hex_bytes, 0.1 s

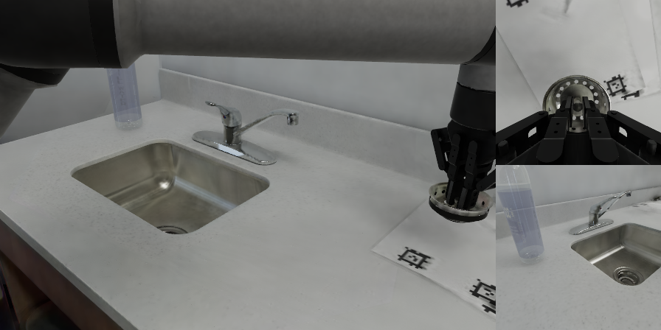R 296 290 504, -1 100 0, 38 0 -93, 12. Camera 404, 0 44 90, 100 0 0

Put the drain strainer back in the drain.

813801816800800800FFF
